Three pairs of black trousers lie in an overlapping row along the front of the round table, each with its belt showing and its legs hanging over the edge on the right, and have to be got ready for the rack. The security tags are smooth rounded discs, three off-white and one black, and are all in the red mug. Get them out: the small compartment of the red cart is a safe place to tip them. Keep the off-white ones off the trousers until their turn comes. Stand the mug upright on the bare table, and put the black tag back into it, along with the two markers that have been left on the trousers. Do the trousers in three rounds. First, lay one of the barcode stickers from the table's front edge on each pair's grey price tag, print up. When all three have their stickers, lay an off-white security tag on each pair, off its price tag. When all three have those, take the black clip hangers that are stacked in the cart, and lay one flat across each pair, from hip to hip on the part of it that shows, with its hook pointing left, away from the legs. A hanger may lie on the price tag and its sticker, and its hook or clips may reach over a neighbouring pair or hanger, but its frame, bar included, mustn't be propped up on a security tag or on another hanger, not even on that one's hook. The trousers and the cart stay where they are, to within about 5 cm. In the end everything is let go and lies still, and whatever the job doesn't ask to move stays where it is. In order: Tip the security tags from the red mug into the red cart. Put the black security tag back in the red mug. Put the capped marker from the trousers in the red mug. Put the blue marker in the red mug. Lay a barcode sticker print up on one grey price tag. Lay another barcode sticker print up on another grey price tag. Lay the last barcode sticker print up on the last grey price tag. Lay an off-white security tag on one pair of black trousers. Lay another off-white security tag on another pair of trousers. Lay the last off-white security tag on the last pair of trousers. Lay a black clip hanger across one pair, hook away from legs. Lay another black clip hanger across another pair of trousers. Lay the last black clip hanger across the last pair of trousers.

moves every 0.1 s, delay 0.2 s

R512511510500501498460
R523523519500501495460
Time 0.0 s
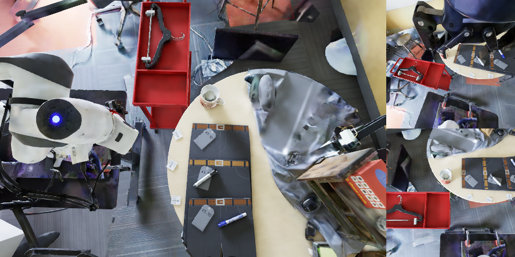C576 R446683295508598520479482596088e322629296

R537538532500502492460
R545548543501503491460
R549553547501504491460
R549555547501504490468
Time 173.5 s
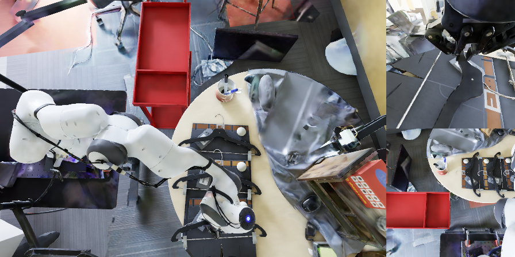C576 R506786213465592486528496404025e435689287

R507504511506504497490
R506501510507504497490
R506500510507504497490
R506500510507504497490
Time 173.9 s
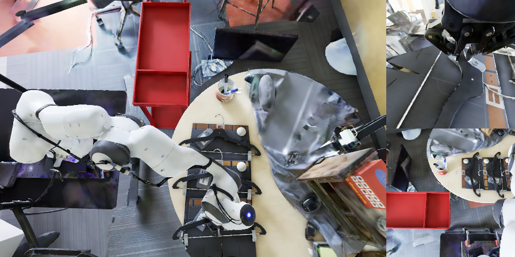C576 R507789214464592485528495404025e435692286

R505500511507504497490
R505500511507504497490
R503499509505503498490
R502498506503502499490
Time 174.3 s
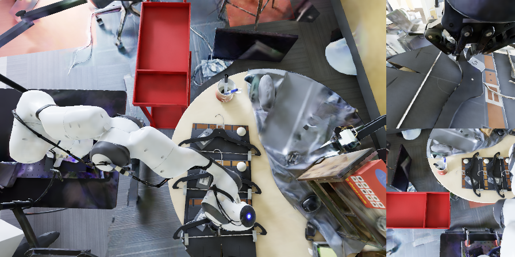C576 R508789215466593488526498404025e435692285

R501498504
R500498503
R500499502
hold
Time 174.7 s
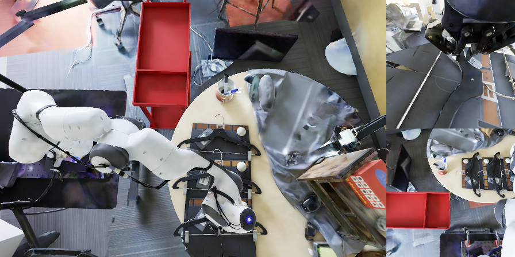C576 R509789216467594491525500403025e435692284

hold
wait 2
R499499500500500500514
R499499500500500500513
R499499500500500500513
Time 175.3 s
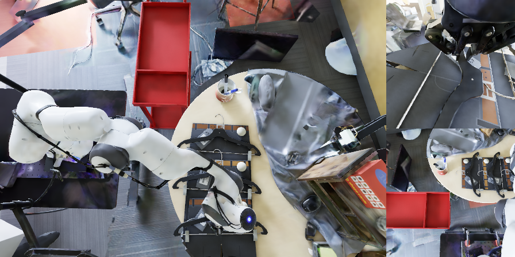C576 R509789216467594491525500403025e435692284

R499498500500500500505
R501486501
R503473502
R496459506500500500540
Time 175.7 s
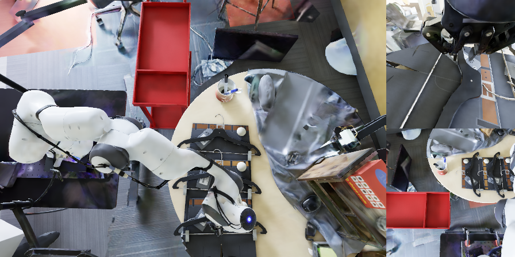C576 R509788216467594492525500403037e434691285

R487450510500500501540
R472446515499499501540
R458446522499499502538
R451454524500498502529
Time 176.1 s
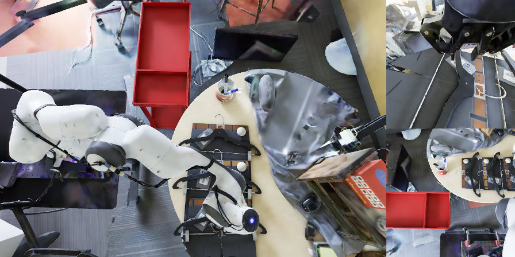C576 R510776218468595492523500403059e433683288

R450462525500497502519
R460478517500497501509
R471491509500497501500
R481499501499497500500
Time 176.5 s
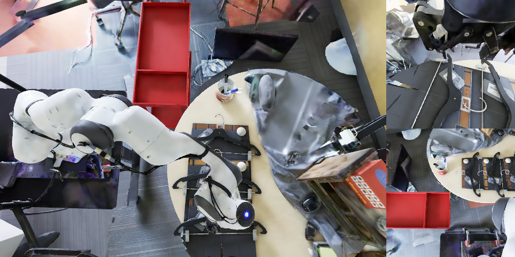C576 R500762225467594493522501402088e430669297

R488502495499496500500
R492501493498496500500
R494499494498496500500
R496497496498497500500
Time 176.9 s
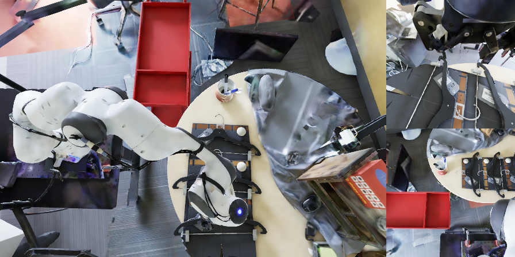C576 R496763226466594494522502403088e428664300

R498497498
R499497499
hold
hold
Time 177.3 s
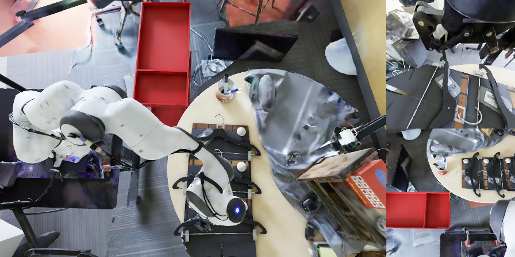C576 R495762226467594492525500403088e427663301

hold
hold
hold
hold
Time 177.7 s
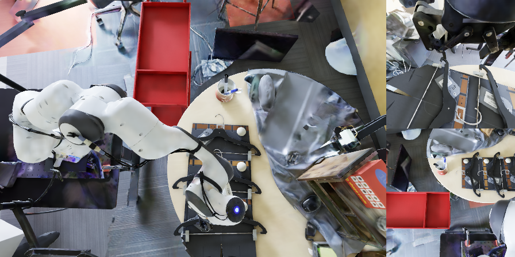C576 R495762226467594492525500403088e427663301

hold
hold
hold
hold
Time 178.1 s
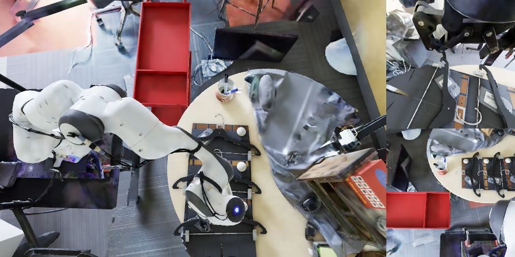C576 R495762226467594492525500403088e427663301

hold
hold
hold
hold
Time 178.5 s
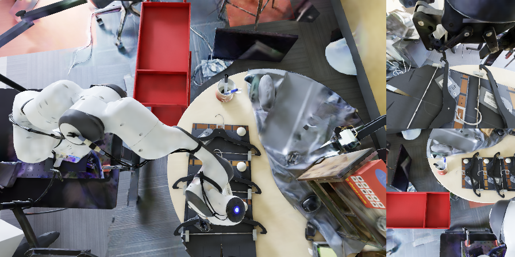C576 R495762226467594492525500403088e427663301

hold
hold
hold
hold
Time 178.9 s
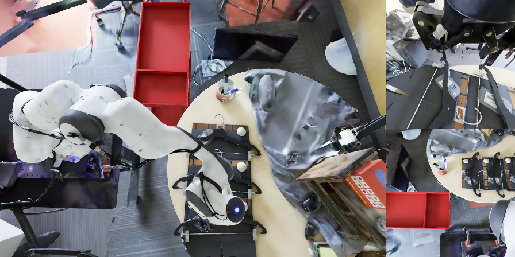C576 R495762226467594492525500403088e427663301

done
